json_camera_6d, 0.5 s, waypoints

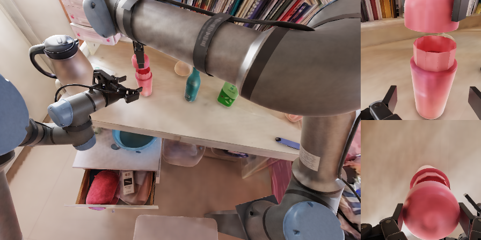R -160 -238 658, -10 50 86, 23 85 -47, 68. L -198 -158 707, 52 -47 71, 80 55 -22, 88. Camera 655, 10 -50 -86
{"right": {"position": [-0.160, -0.238, 0.658], "rotation": [0.968, -0.153, 0.199, 0.231, 0.854, -0.465], "gripper": 0.068}, "left": {"position": [-0.198, -0.158, 0.707], "rotation": [0.288, -0.686, -0.668, 0.802, 0.554, -0.224], "gripper": 0.088}}

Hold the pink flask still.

{"right": {"position": [-0.158, -0.230, 0.668], "rotation": [0.968, -0.153, 0.198, 0.231, 0.854, -0.467], "gripper": 0.028}, "left": {"position": [-0.163, -0.183, 0.749], "rotation": [0.288, -0.688, -0.666, 0.802, 0.553, -0.225], "gripper": 0.087}}
